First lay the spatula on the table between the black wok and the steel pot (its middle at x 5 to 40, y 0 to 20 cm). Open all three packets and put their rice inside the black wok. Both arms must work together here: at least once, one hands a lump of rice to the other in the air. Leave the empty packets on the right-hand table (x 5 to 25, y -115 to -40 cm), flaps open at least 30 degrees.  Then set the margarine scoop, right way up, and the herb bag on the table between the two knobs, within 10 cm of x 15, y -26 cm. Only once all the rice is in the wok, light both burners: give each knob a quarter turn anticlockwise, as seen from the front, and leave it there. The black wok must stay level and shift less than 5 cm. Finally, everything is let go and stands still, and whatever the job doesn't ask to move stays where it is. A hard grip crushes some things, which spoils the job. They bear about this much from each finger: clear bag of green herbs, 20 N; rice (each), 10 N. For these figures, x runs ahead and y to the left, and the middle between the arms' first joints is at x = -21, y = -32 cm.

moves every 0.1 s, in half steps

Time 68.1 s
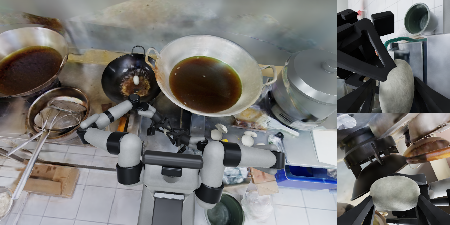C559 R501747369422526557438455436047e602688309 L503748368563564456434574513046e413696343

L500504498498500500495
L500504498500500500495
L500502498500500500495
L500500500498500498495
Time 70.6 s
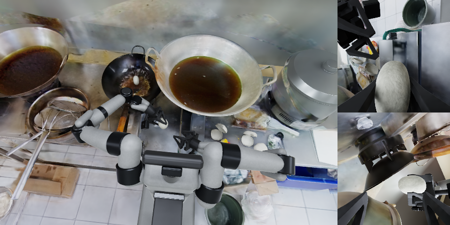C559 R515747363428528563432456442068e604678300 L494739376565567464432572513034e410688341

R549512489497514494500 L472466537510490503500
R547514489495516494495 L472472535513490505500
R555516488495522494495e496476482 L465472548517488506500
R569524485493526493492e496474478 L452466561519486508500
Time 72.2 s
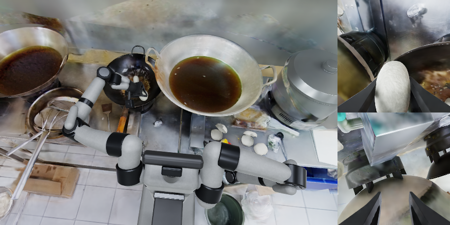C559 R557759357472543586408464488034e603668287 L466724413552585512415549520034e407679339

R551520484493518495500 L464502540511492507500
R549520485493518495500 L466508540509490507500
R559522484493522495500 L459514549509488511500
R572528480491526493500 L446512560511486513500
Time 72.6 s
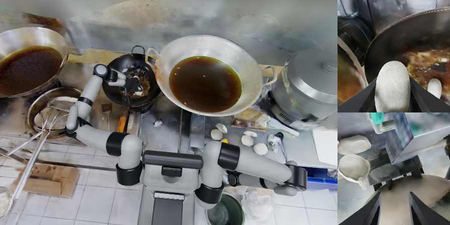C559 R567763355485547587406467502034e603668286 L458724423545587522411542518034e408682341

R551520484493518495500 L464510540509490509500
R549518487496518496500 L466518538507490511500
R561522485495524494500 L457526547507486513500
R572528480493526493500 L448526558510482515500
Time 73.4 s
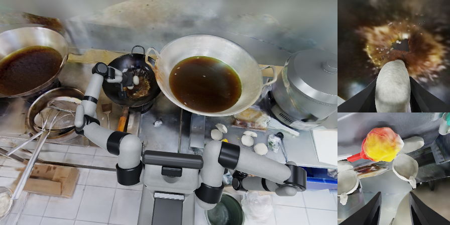C559 R589771351512552584408474530034e603670287 L443734440523591535403523505034e413688347

R547516487495516494500 L472518535505488510500
R547516489495516494500 L477526533501488510500
R565522485495524494500 L468540540498482516500
R573524484495526492500 L464552540496480519500
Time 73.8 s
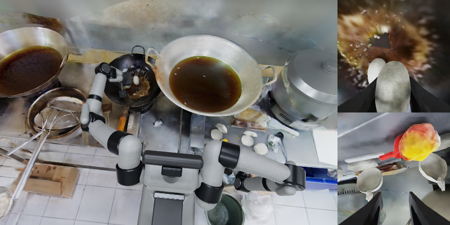C559 R600774349526554580412479543034e604671288 L437741447510592537401513495034e418689351

R569526483493526493500 L481544530497488512500
R569526485493526493500 L490534523501492506500
R569524485493526495500 L494530519500494502500
R569524483493526495500 L494536515
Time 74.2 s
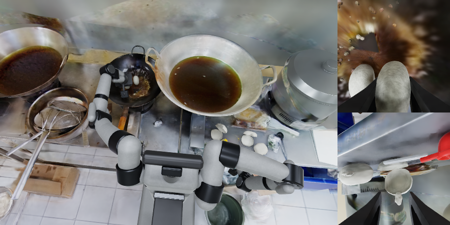C559 R614778346542556572420485559034e604674289 L435749451504593536401508490034e424692355

R570524480493526493500 L495542509
R569524483495524492500 L501536510
R567526483495524492500e508522499 L496526504500498500519
R568526481493526493500e508524499 L494518499500498500519
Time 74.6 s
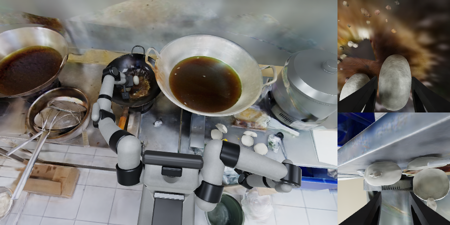C559 R629782347557553563431489572034e605678291 L436754453503593537401508490046e427694357

R545524469492518497500 L494508499500498500510
R520520466490510499500 L494508497
R508508485 L492506497
R503502494 L493480491e483484490
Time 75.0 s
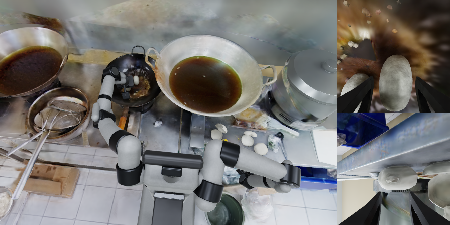C559 R632785343561555557436492576034e606679291 L436754452504593536401509489051e427693357

R501502494 L494452485
R503502494 L486430483
R504502496 L487428489
R502502496 L487446487
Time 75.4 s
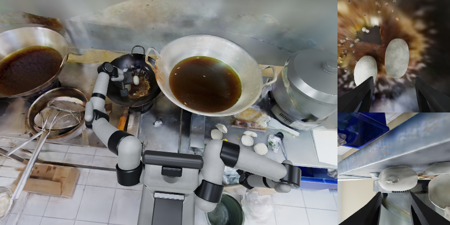C559 R632785343561555557436493576034e606679291 L436742450505593538401510488051e421688354

L491466487
L491472489
L493472493
L495474494
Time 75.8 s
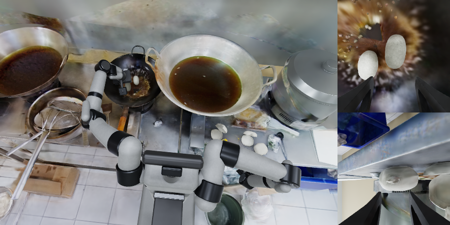C559 R633785343561555556436493576034e606679291 L435737448504593537401509488051e419685352

L495480494
L495484494
L495486494
L495484494
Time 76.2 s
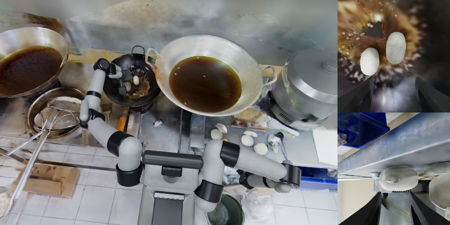C559 R633785342561555556436493576034e606679291 L435734447504593537401509488051e419683351

L495484494
L496490496
L496494498
hold
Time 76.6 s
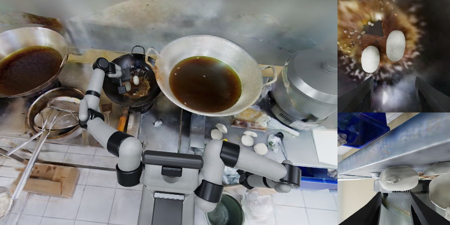C559 R633785342561555556436493577034e606680291 L435732447504593537401509488051e418682351

L496500498
L496500498
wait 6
R517514512
R533528525
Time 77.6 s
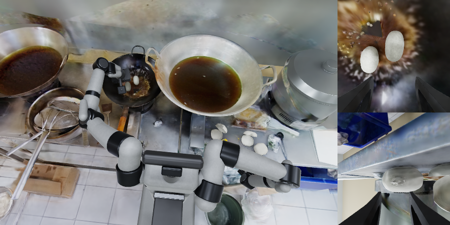C559 R637786343563555555437495577034e606680291 L434732447504593537401509488051e418682351

R530534533
R513536531
R504526516500498504495
R497512506500498504495
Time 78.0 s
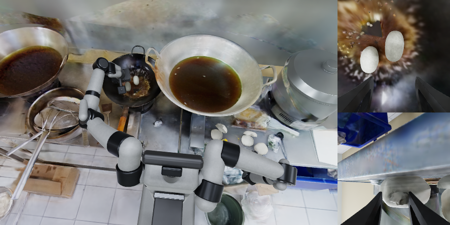C559 R641790348562554556436494577032e606685293 L434732447504593537401509488051e418682351

R492508501500500504492
R494506501500500502492
R494504503500500502492
R492504503500500502492
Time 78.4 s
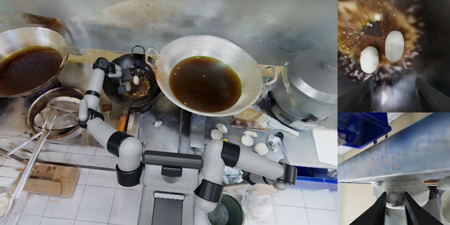C559 R641790347562555556436494577021e606685293 L434732447504593537401509488051e418682351

R494504503500500502492
R496502502500500502495
R496502500500500502506
R498494502491494507500 L518488476495508494500
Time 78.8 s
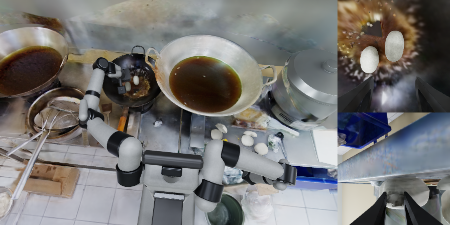C559 R641790348561556556436494577021e606684293 L435732446505593536401509489051e418682351

R500486504481490512500 L533478452491518491500
R502486502485494510500 L524476463495514492500
R508478503487496509500 L520478466495512490500
R508474503483492512500 L531484450491516487500
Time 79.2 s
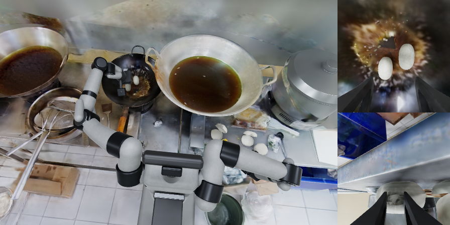C559 R639790347552569550432498573020e606677292 L441729437514595530401514500051e415678347

R517464506483492510500 L538482446489518487500
R519464510485492508500 L538482446489516487500
R518464514483492510500 L540486443488516485500
R518466514483492510500 L542488443488516483500
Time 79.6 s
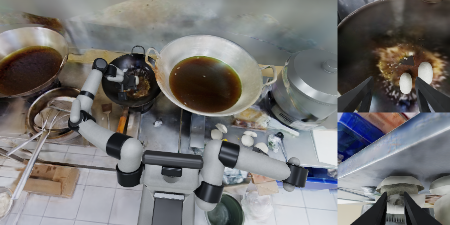C559 R640786348541581542427501569020e605670290 L449726425526595519403524510051e412675344

R520464514485492508500 L542494443486514483500
R521468510483492508500 L544496443486512483500
R521468512481492508500 L546498443486512483500
R519474510490496503500 L527496467491506491500
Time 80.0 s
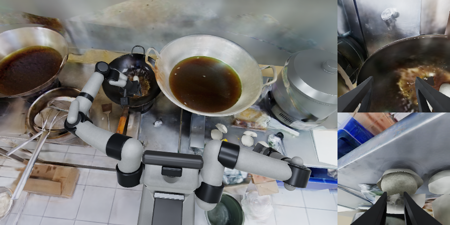C559 R642782350533588533423505563020e605667290 L458726413536593506407534516051e410672341

R515476512492496503500 L527500467491506491500
R511480509485494506500 L541502455488510485500
R516472518481492506500 L548508443484512484500
R514478519490494503500 L530504465489506489500
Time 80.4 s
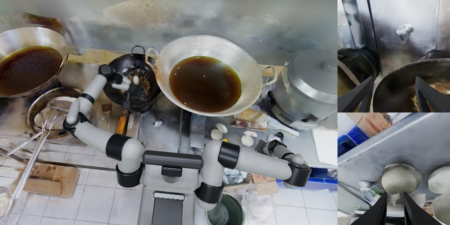C559 R643779351527593524420507560020e605667291 L465727405543590496411542519051e410672340

R512480517490494503500 L528508465489506489500
R513482511482492504500 L539510456486508485500
R516474520481490506500 L550516442482510482500
R512480519490494503500 L530516465487504487500
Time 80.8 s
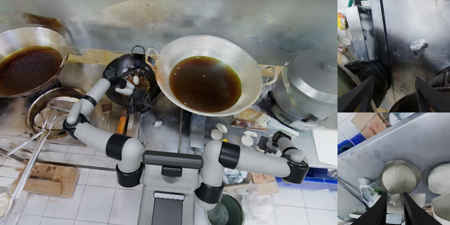C559 R645776353521597514417510555020e606669295 L472729396549586486416551520051e409673340

R510484517490494503500 L529516467489504489500
R510484515482492504500 L542516457484506486500
R512480521480490504500 L554522444480508482500
R508484519490494503500e507522513 L535518468487504487500
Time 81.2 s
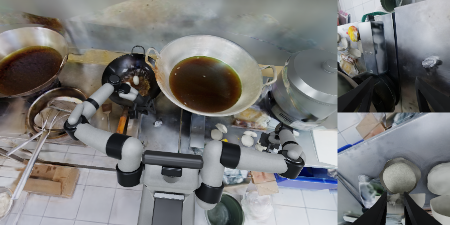C559 R646775355517598503414513549020e606672300 L477732388554581476421558519051e409675339

R506486517488494503500e506528517 L537516470487504487500
R510494501478492502500 L546518461484506484500
R512498499472492503500 L555528450480508482500
R504490522479492506500 L559530449478508482500
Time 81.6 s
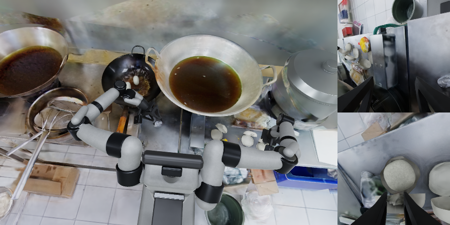C559 R647772357514599490411517543020e606681307 L486737379560572464428568516051e410681341

R501488526479490508500 L559528453478508482500
R500490520485492506500 L547518467484506486500
R496498515494498503525 L524508483493502491500
R498500504500500500525 L508500497
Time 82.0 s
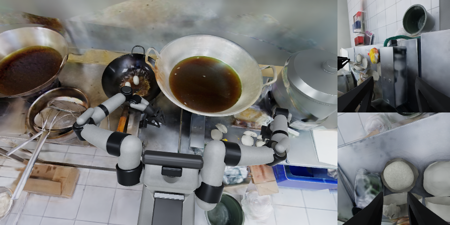C559 R646771361510598482409516537036e604687313 L493740373563564455434574513051e412686343

R504494485513498495533
R503490470525496493520e521420417 L501500506
R512486442531498491510e516398402 L502500504
R517482434535500490500 L502500504
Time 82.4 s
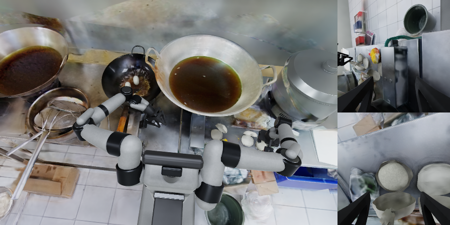C559 R644771357512599502407511536062e607675301 L494739373563564456434574513051e412687343

R513482448537498492500 L500502504
R509492455537498492500
R508518477535496492500
R504534502536496494500
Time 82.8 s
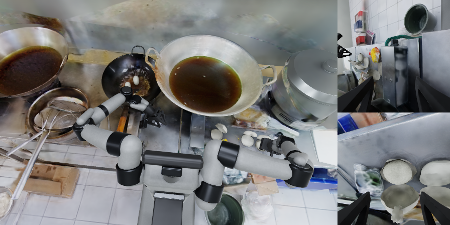C559 R645772353517594530407505536062e605665291 L494739373564563456434575512051e412687343

R506544517534496494500
R503546512526494497500
R503540512520494498500
R505530508512498497500
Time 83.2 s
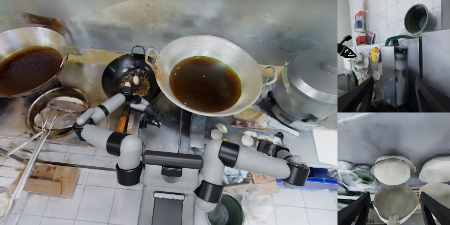C559 R645779357517586548406500534062e606670292 L494739373564563456435575512051e412687343

R505526506
R507520505
R507516505502498498500
R507510507
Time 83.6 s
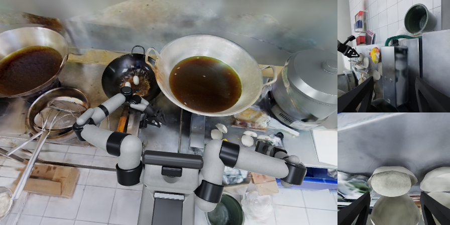C559 R645784357517586548406500534062e607674293 L494739373564563456435575512051e412687343

R509508507
R507508509
R507508509504498498500 Le504488502
R505504506 Le504488502
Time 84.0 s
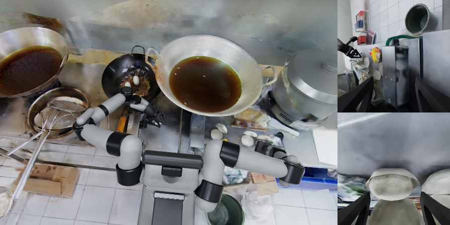C559 R646786359517585549406499534062e607676294 L494740373564563456435575512051e412687343

R504502500
R506496501
R506496501
R506496501
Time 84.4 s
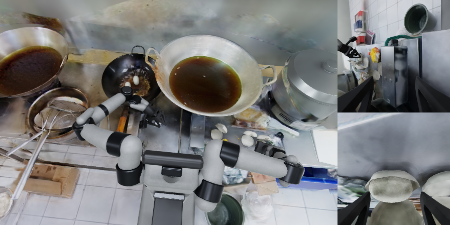C559 R646787359517585549406499534062e607677295 L493740373564563456434574512051e412686343

R506496501
R504496502
R502496502
hold
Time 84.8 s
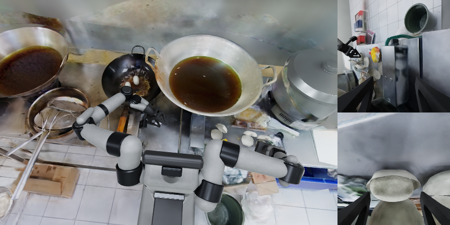C559 R646787359517585550406500533062e607677295 L494739373564563456435575512051e412686343

hold
R510504517508506497500
R520508534515512494500
R513524523510510497500
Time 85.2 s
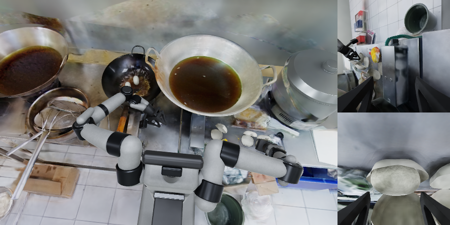C559 R649787363522581555407500536062e608679295 L494739373564563456435575512051e412686343

R498540502
R497528494
R500512498
R500504498500502500495
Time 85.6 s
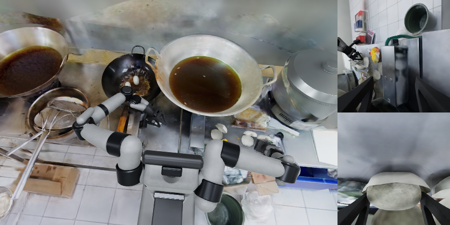C559 R649790364522581555407500538061e608683296 L494739373564563456435575512051e412686343

R500506496500502500495
R500506496500502500492
R499506494498502500492
R498504496498500500492
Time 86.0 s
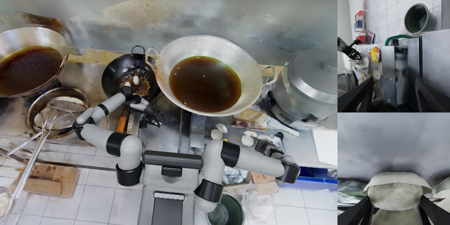C559 R649790364522580555407500538050e608683296 L494739373564563456435575512051e412685343

R498504498500500500495
hold
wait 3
R500488498
R500474498
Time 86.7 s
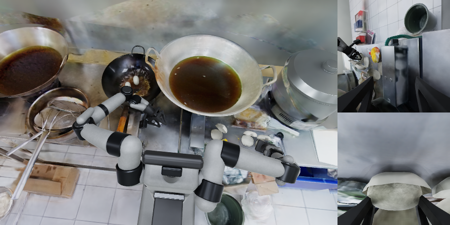C559 R648790364522580555407500538048e608682296 L494739373564563456435575512051e412685343

R500454500
R508440497
R504430485
R497434468
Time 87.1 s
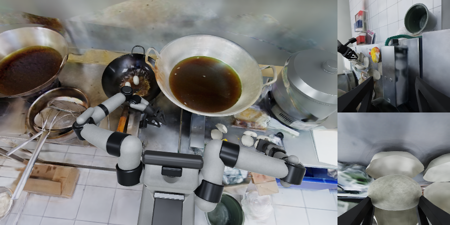C559 R646782360521581554407499537048e607674293 L494739373564563456435575512051e412685343

R494442458
R498440466
R504456485
R508474499
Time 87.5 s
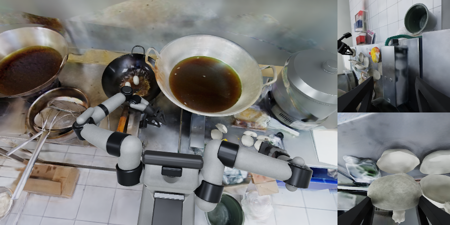C559 R645775354522581554407501538048e605665289 L494739373564563456435575512051e412685343

R505486506
R503490506
R501490506
R503490506
R501492506
R500494502
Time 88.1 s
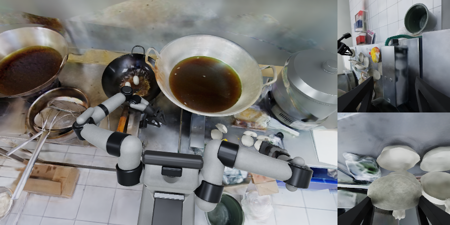C559 R645774355523581555407500538048e605665289 L494739373564563456435575512051e412685343

hold
hold
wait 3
R470494503505496506500
R440490506509490509500
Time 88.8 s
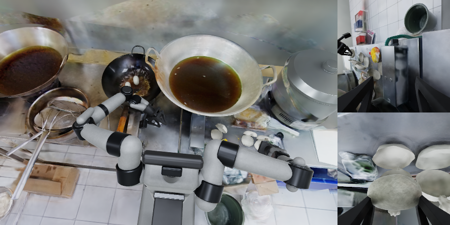C559 R641773355520580557407497536048e604664288 L494739373564563456435575512051e412685343

R444492506507490509500
R449490508507492507500
R441486508509490507500
R426486508511486509500
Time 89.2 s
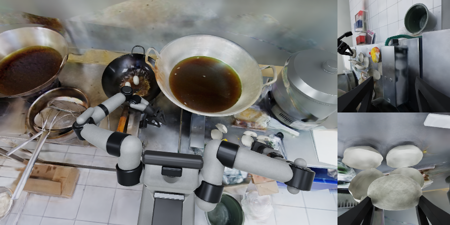C559 R629771356510577563405488530048e603661286 L494739373564563456435575512051e412685343

R454492505507490505500
R458492505507490505500
R442488506509488507500
R422488508511486509500
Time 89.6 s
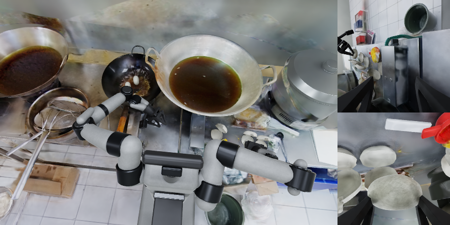C559 R617769357502573568404481523048e603660285 L494739373564563456435575512051e412685343

R452492507507490505500
R456492505507490505500
R444490506509488507500
R422490508511484509500
